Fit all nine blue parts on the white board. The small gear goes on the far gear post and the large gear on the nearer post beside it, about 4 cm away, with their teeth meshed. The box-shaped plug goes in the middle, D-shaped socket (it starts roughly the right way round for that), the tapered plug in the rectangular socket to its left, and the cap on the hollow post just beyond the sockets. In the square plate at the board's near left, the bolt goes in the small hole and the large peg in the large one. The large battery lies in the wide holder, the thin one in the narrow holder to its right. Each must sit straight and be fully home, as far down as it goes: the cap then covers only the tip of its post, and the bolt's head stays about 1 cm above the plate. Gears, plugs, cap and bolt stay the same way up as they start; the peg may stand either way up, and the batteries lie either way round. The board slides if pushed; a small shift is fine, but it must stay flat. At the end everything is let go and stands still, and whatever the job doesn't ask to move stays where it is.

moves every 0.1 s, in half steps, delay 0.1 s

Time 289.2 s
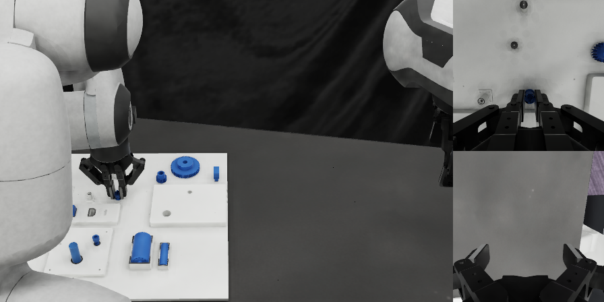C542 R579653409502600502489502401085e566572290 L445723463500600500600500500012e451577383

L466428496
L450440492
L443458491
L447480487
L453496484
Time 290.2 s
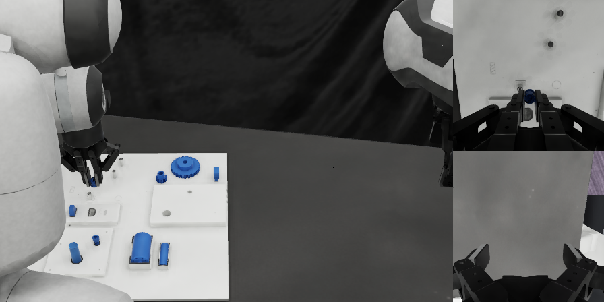C542 R579653409502600502489502401085e566572290 L434714463501600501600499501012e447573378

L480516495
L480518497
L482516499
L486514501
L490512502
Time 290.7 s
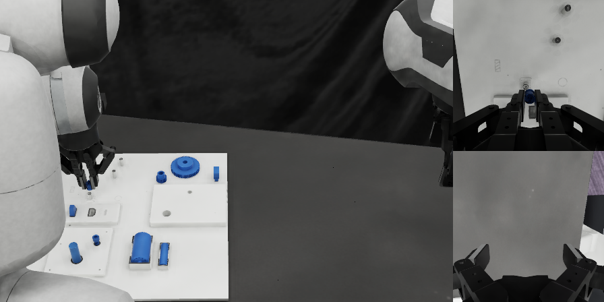C542 R579653409502600502489502401085e566572290 L432715462501600500600499501012e446574378

L492512504
L494512504
L494510504
L494508506
L494504508
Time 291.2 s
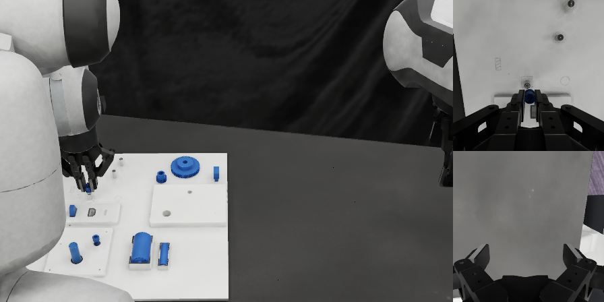C542 R579653409502600502489502401085e566572290 L431716461501600499600499501012e446574379

L496500510
L498498508
L500498504
hold
hold
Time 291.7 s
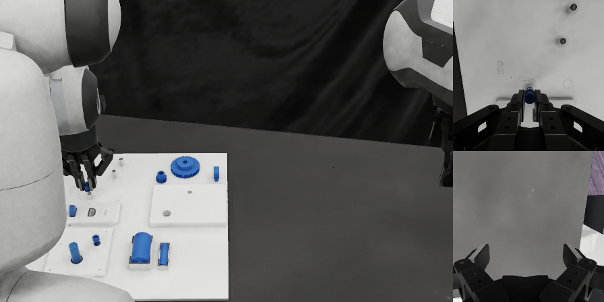C542 R579653409502600502489502401085e566572290 L431717462500600499600500500012e446575380

hold
L502506500
L500512500
L500516500
L502514500
L502510502
L504504502
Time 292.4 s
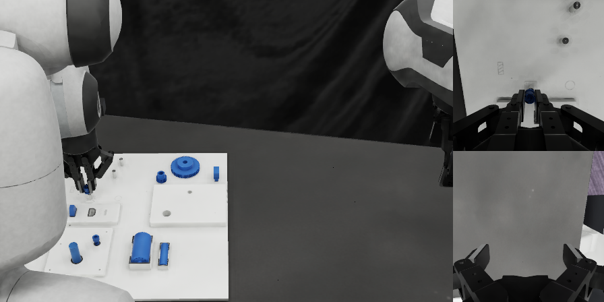C542 R579653409502600502489502401085e566572290 L430718462500600499600500500012e446575381

L504502502
L504500502
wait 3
L504502502
L504504502
L502504502
L502506500
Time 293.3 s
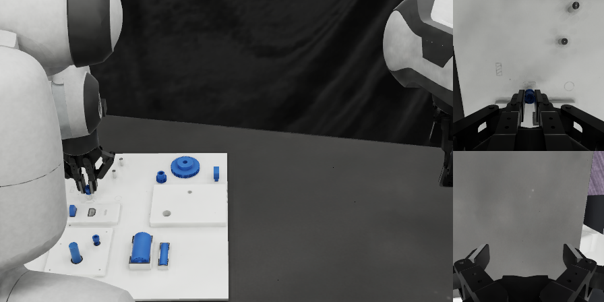C542 R579653409502600502489502401085e566572290 L431719462500600499600500500012e446576381

L500506500
L500508500
L498508500
L500510500
L500510500
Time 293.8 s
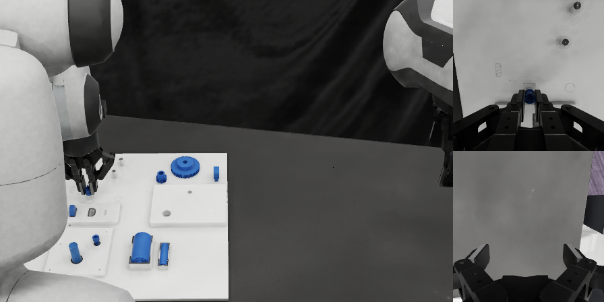C542 R579653409502600502489502401085e566572290 L431720462500600499600500500012e447576382

L500510500
L500510500
L500508500
L500506500
L500506500
L500506500
L500506500
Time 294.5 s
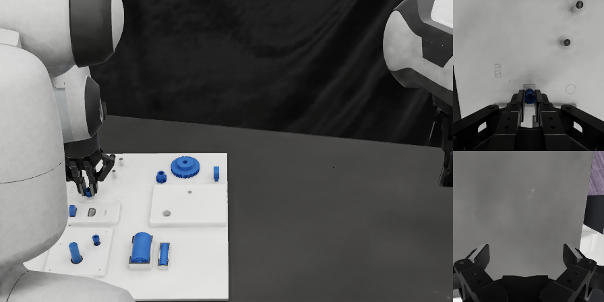C542 R579653409502600502489502401085e566572290 L431721463500600499600500501012e447576383

L500506500
L500506498
L500506498
L500502500
L500500500
L500498500500500502517
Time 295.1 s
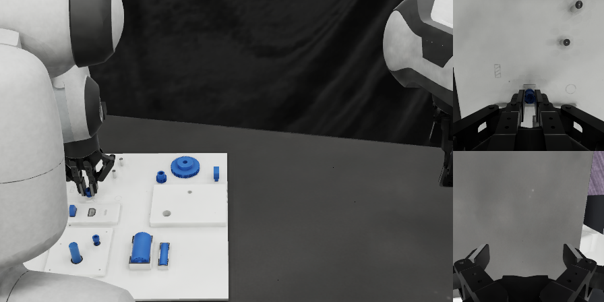C542 R579653409502600502489502401085e566572290 L431721463500600499600500500012e447576383

L500498500500500502517
L500498500500500502517
L500498500500500500510
L500482500
L502468500
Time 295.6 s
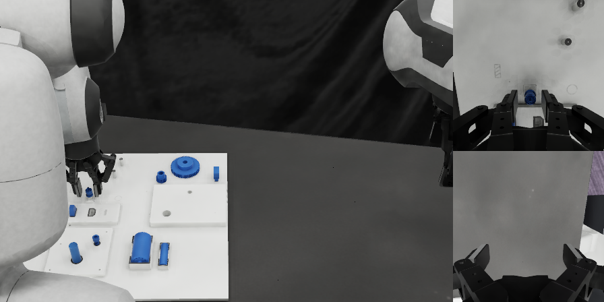C542 R579653409502600502489502401085e566572290 L430722462500600499600500500029e447577383

L508444502
L514424501
L542428506
L565440511
L570460509
